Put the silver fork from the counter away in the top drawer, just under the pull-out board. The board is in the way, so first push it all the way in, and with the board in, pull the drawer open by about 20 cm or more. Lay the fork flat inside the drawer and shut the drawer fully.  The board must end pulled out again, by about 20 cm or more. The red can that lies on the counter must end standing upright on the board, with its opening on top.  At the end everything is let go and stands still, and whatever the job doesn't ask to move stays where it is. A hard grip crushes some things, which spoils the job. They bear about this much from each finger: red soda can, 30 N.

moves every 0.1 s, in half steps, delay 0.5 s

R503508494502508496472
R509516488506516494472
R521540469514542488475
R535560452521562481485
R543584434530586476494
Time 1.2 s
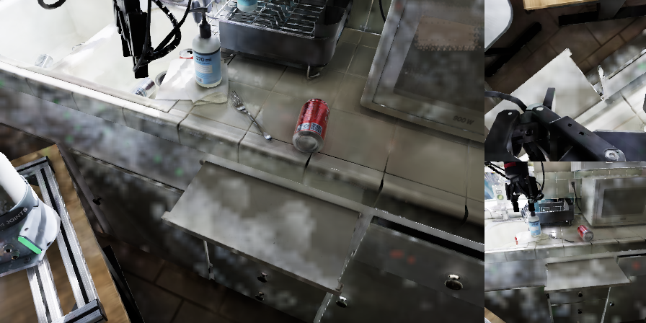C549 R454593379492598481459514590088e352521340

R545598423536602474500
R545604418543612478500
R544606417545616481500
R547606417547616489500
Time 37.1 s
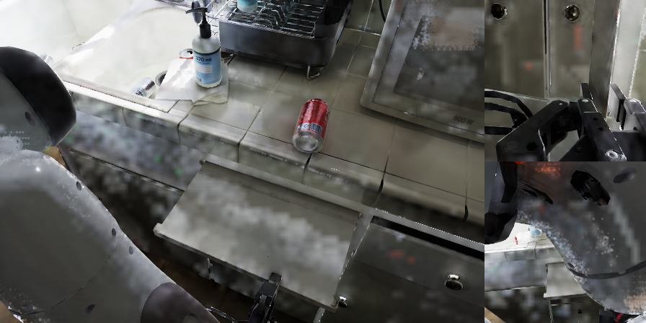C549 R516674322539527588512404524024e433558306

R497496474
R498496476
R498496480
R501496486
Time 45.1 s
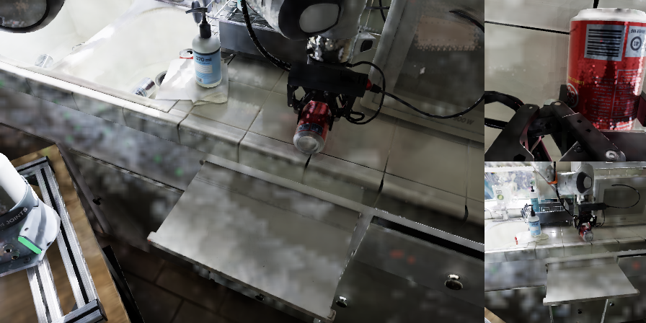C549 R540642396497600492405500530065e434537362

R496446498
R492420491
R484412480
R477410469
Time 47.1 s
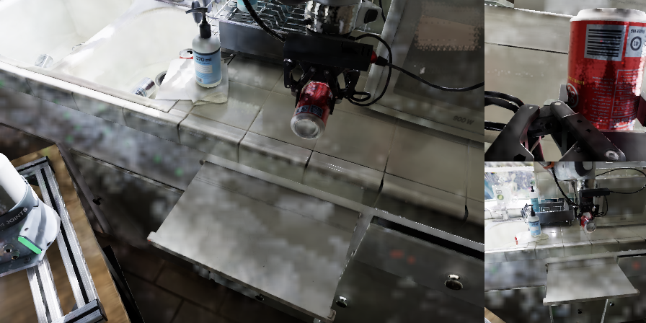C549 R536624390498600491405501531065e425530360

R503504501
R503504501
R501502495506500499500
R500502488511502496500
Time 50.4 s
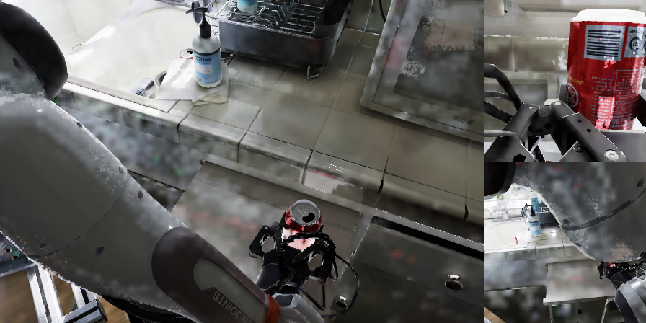C549 R529648341540507591408501540065e433552312

R491518501496498505512
R489508488
R485496479
R476472451
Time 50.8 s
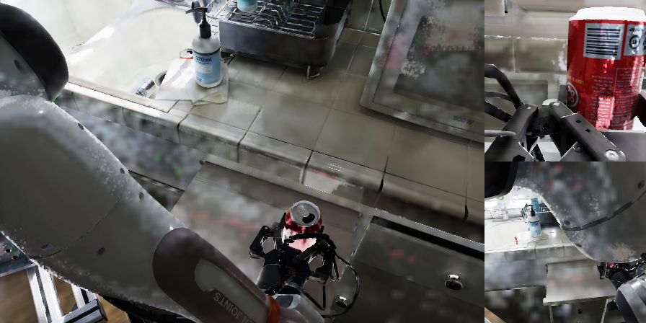C549 R529649341540506592408501540067e433552312

R468448433e461472481
R468408433e447452489
R470376441
R478368462
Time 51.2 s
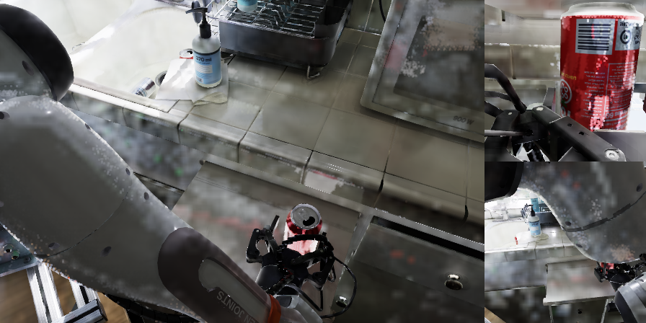C549 R528651341539508592408500539088e434552312

R481374483
R482402501
R480430509501498506500
R478458510503500505500
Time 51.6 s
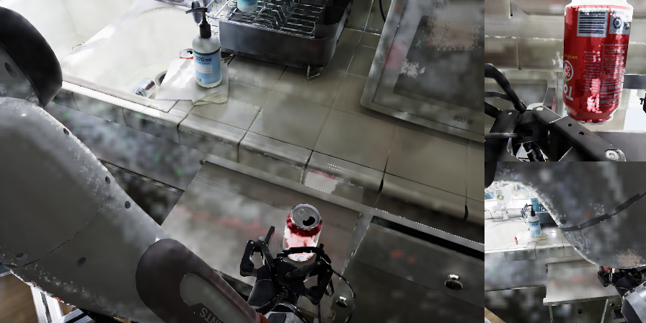C549 R525646333539509592408501539088e431550311

R478476510503500505500
R480484509503500505500
R483486507503500505500
R485484506
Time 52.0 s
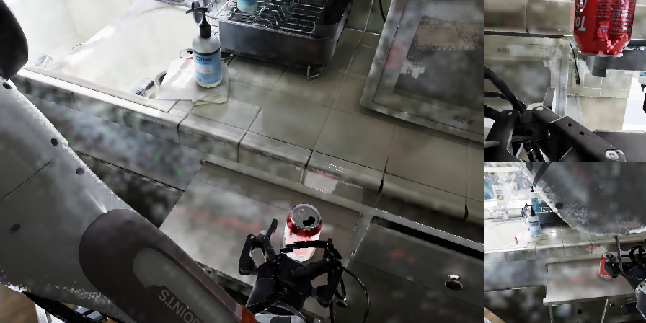C549 R525630328539509592408503539088e425543313

R486484504
R486484504
R489486502
R494492501
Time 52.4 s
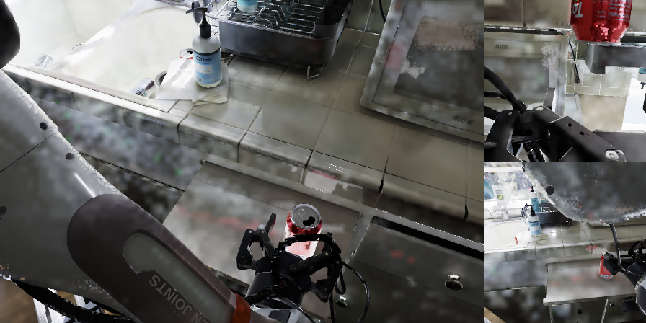C549 R524628328539509592408502539088e424541314

R497496502
R501502502
R503504501
R504504500
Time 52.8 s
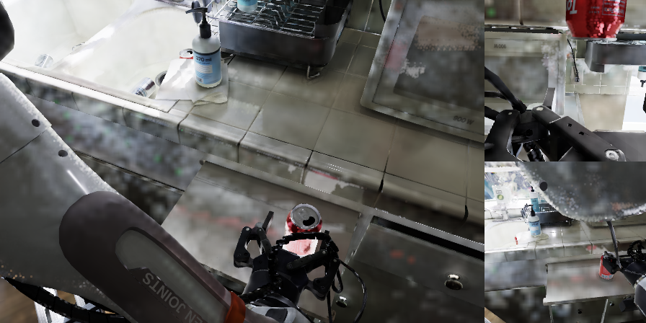C549 R523627329539509592408500539088e423540314

R503504498
R503504498
R503504498
R503504498
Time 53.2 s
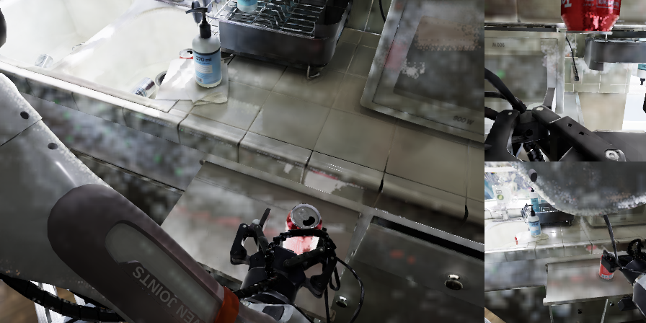C549 R522626329539509592408500539088e422539314

R503504498
R503504498
R503504498
R503504498
R503504498
R503504498
R503504498
R503502498
R503502498
R503500498
R503500498
hold
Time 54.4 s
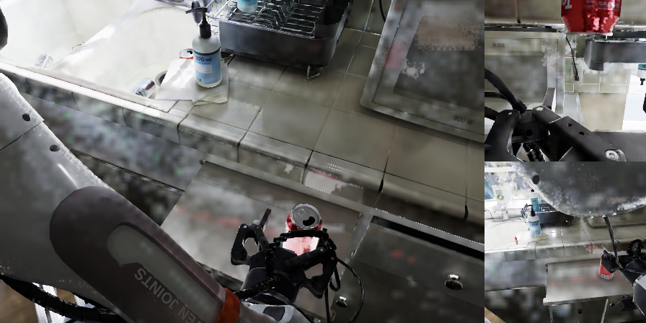C549 R522626329539509592408500539088e422539314

done
